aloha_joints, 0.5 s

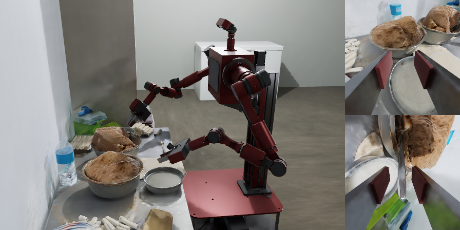R joints 145 -67 -138 -89 43 64 -86, 597 -154 164, 64 41 -65, 45 49 75, 35. L joints -64 -63 104 -144 -8 51 -11, 429 407 193, 80 -33 -50, -38 -93 0, 34. Camera 522 1775 917, -10 -93 -34, -99 11 0
[-1.119, -1.104, 1.815, -2.511, -0.131, 0.885, -0.192, 0.37, 2.533, -1.171, -2.401, -1.548, 0.753, 1.113, -1.493, 0.38]

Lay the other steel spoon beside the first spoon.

[-1.125, -1.100, 1.813, -2.511, -0.134, 0.889, -0.194, 0.37, 2.524, -1.203, -2.389, -1.489, 0.745, 1.085, -1.536, 0.00]
